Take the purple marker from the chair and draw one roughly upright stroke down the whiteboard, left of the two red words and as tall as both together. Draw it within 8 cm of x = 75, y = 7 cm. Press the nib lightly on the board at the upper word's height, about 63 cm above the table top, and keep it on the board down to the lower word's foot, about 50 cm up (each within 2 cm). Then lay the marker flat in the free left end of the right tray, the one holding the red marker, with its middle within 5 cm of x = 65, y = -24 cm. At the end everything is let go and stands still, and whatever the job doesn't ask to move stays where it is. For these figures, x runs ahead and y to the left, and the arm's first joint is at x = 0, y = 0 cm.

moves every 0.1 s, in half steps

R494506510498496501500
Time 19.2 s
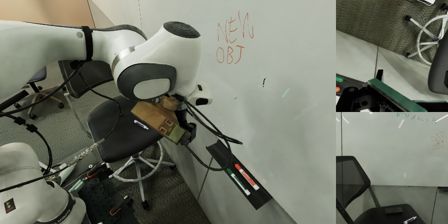C545 R502618337497600507423493563085e393538288

R489512522496490499500
R476526544491480498500
R468536560489472497500
R475534552488474495500
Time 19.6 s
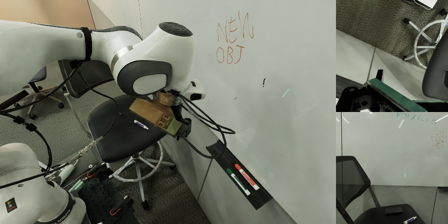C545 R498622344496600504418495557085e394537289

R473536555488470495500
R473538555486468493500
R472538557486466493500
R469542564486466493500
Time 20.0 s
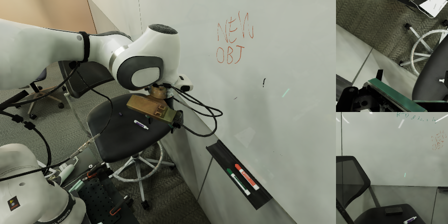C545 R493626352497600498411498546085e395537291

R470542566486464493500
R471542564486464493500
R472542565486464493500
R472542565486462493500
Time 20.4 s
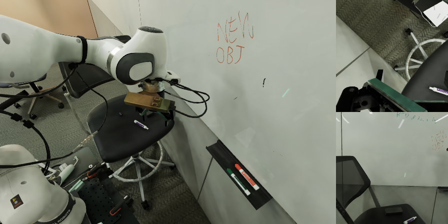C545 R487633363500600491405502531085e397537295

R474540565486464493500
R474542565486464493500
R472542567484464494500
R476540566486464493500
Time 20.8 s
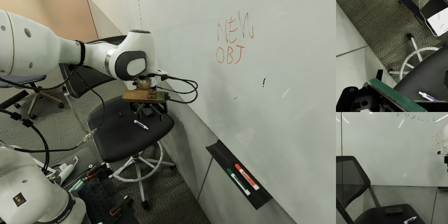C545 R480640374504599484401506512085e400537301

R475540571486464493500
R476540575486462495500
R480536574486464495500
R481536576486464495495
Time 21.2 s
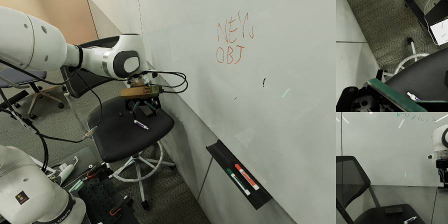C545 R474647384509597478401508494084e403537307

R482536579486466495495
R480538582486466495500
R479540584486466495500
R479542584486466495500
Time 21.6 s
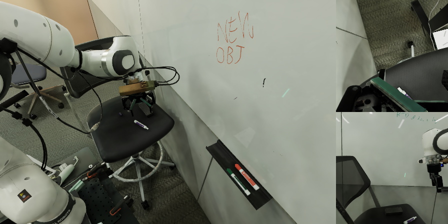C545 R468653395515595474403509478080e407539316

R478544587486466495500
R489532567491474496500
R489534567489474497500
R489536569488472495500
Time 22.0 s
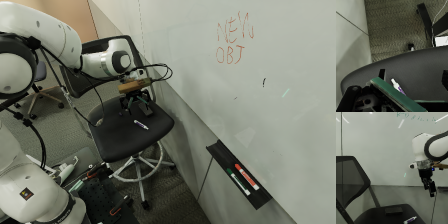C545 R463659404520594471407509464080e410542325

R483542577488468495500
R487532561491476496500
R485536562489474497500
R486538566486470495500
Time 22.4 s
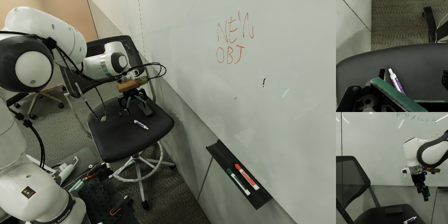C545 R459666413525592470413508452080e412546333

R487540568486468495500
R480548572484464496500
R480552572482464496500
R484548564482466496500
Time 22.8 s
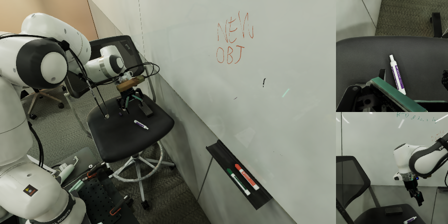C545 R454673422531590469422506437080e413551342

R490542556484470496500
R494536549486472495500
R498528540488476495500
R501520533488480495500
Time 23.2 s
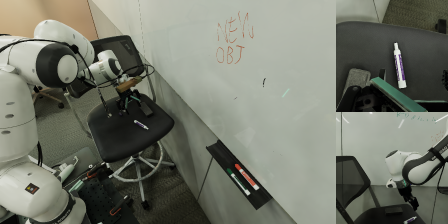C545 R451680427536588469430503428080e414556349

R501514529491484496500
R506504521493488496500
R507502519493488496500
R507502517493488496500
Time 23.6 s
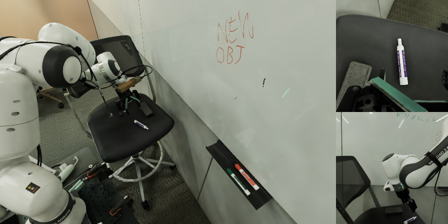C545 R451683430539587469435502424080e414558352

R505504517493488496500
R503506518493488496500
R503506518493490498500
R504502514493492498500
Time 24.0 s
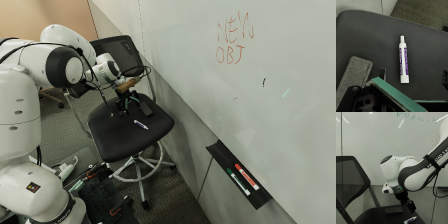C545 R450685432541586469439501421080e414560354

R505496511495494497500
R508492508495496497500
R508490508497496497500
R508490506
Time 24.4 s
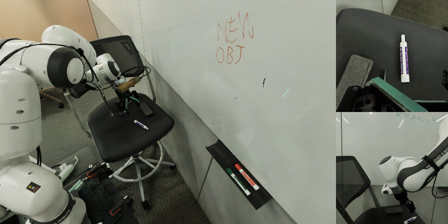C545 R450685432541586469439500420080e414560354

R508490506
R505492505
R503496503
hold
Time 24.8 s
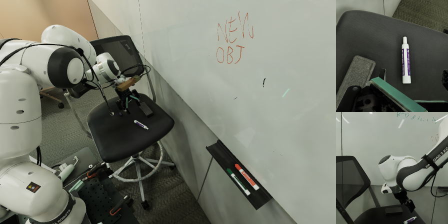C545 R451684433542585469440500420080e414561355

hold
hold
hold
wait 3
R505512495500500500492
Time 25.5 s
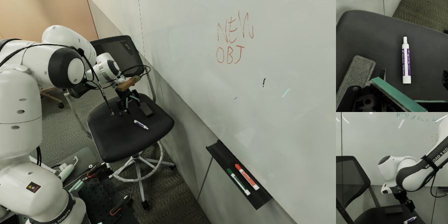C545 R451685433542585469441500420079e414561355

R512524491500500500492
R523550479500500500483
R533570470501500502490
R535574470502500501492
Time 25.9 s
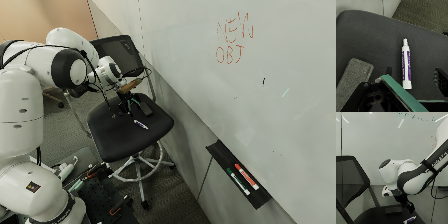C545 R453690431543584467441498419061e415563356

R535576470504500501489
R532570471506502500489
R524560475506502500489
R519552478506502500500
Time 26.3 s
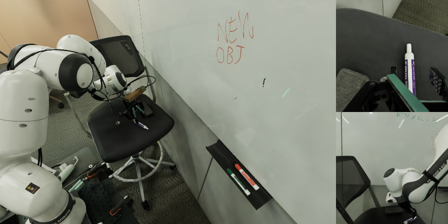C545 R458700427543584467442498419050e418566359

R516542481506502500500
R512534484507502502494
R511528487507502502494
R509524487506502500495
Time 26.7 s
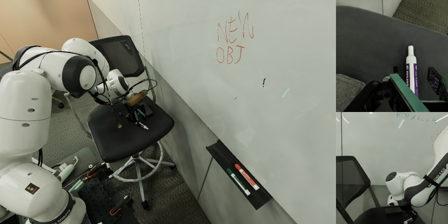C545 R460704425543584467442498418044e419568360

R509524487506502500500
R507524488506502500500
R507524488506504500500
R505520488506504500500
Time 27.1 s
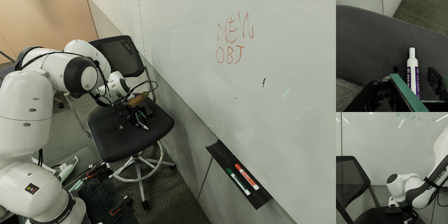C545 R462707424543584467443497418044e420569360

R504516491506504500500
R502512493506502500500
R501508496506502500500
R501506496506504500500
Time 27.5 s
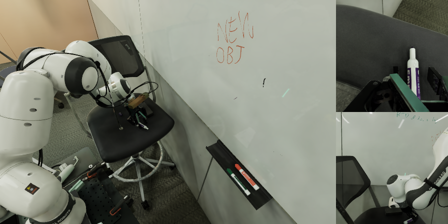C545 R462708424543584467443497418044e420569360

R500506494507504502500
R500506494507504502500
R500504494506502500500
R500502494
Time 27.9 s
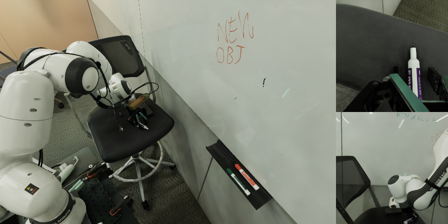C545 R462709424542585469442499419044e421569360

R498496494
R498496494
R499496496
R499496496
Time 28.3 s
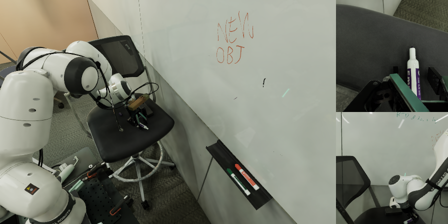C545 R462709423542585469442500419044e421569360

R499496498
R500496500
R501496502
R501496502
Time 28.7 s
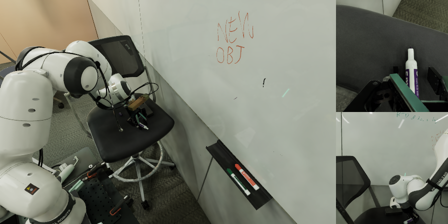C545 R462709423542585469442500419044e421569360

R501496502
hold
hold
hold
hold
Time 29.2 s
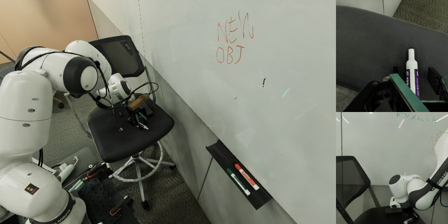C545 R462708423543585470442500419044e421568359

R500500500500500500460
R500500500500500500460
R500500500500500500460
R500500500500500500468
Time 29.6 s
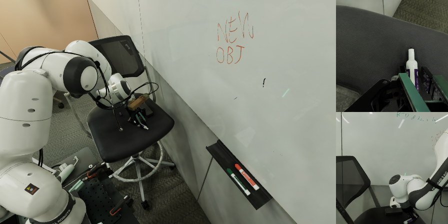C545 R462708423543585470442500419021e420568359

R500500500500500500476
R500500500500500500483
R500500500500500500483
R500500500500500500483
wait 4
R500486500
R500470500
R500434500492496500490
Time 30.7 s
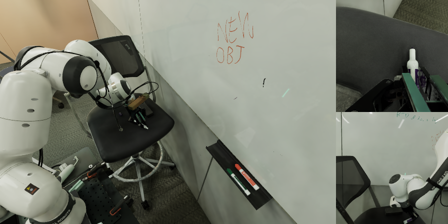C545 R462707424543585470442501419018e420567359

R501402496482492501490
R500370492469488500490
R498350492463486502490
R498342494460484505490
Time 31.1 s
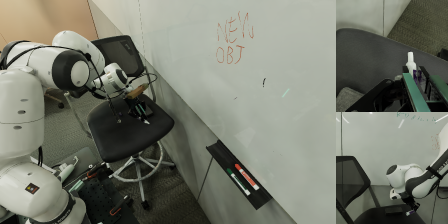C545 R465688422549579462447492415013e417562355

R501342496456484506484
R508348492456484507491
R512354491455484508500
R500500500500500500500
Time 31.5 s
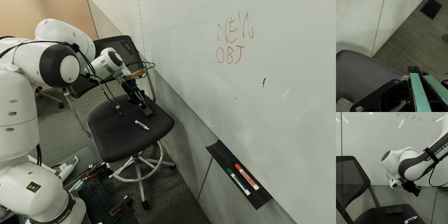C545 R468665421554570453454477414000e413558351

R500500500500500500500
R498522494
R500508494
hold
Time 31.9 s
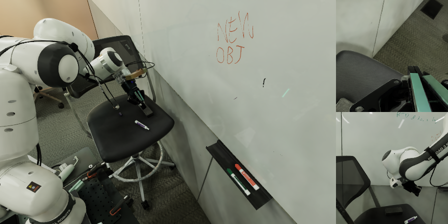C545 R468666421554570454454478414000e413557351

hold
hold
R497514505501502502514
R492526508505504503500
R481554515512508505513
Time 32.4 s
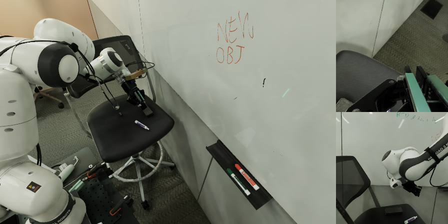C545 R468666420554570453454478414011e413557351

R473582522520514505505
R474576517518514506500
R469586516521516509515
R463590518523518510514
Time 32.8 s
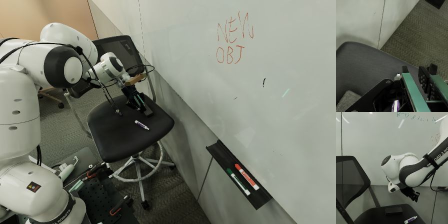C545 R465677424552574458450486414022e414560354

R462592520526520512512
R465600516528522511518
R470606512530522511515
R475604509528522511513
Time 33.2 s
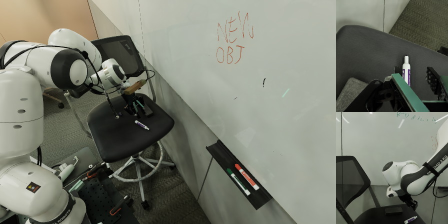C545 R461690426547581464445495417043e416563356

R489594499519518509500
R498582492512514507500
R504568491508510506500
R504558493505506505500
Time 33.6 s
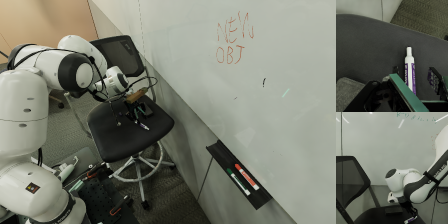C545 R461700425543584466441498419045e418566358

R505546497505504503500
R505538497504504501500
R508532498
R508530498
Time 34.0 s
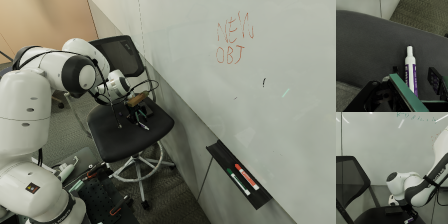C545 R462705424542584466440498420045e419568360

R510528497
R510528497
R510528497
R506522498
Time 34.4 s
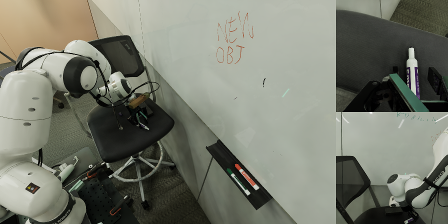C545 R463707423542584466440498420045e420569360

R504518501
R501514502
R501512504
R501512504
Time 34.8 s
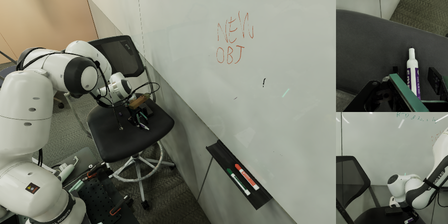C545 R463708423542584466440498420045e420570361

R501512504
R501510502
R500508500
hold
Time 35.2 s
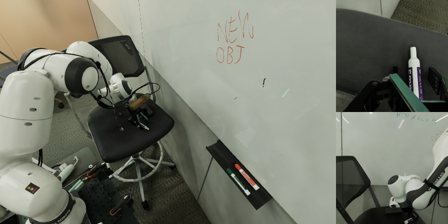C545 R463709423542584467440499420045e420570361

hold
hold
R500502500501500502460
R500502500501500502460
